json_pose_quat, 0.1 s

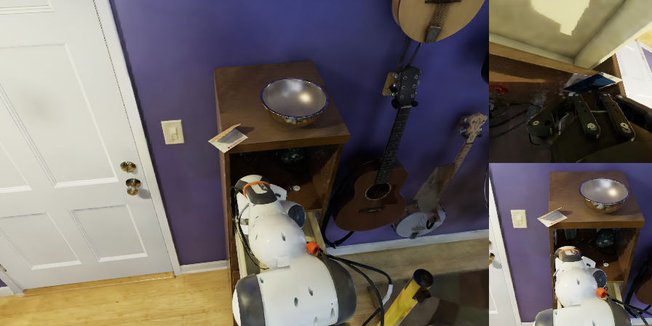R 615 53 238, 63 36 -68, -50 87 0, 26. Camera -172 119 1278, 70 -5 -71, -7 -100 0
{"arm": {"position": [0.615, 0.053, 0.238], "rotation": [0.384, -0.235, 0.887, 0.102], "gripper": 0.026}}

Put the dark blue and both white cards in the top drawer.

{"arm": {"position": [0.585, 0.053, 0.219], "rotation": [0.359, -0.237, 0.897, 0.097], "gripper": 0.025}}
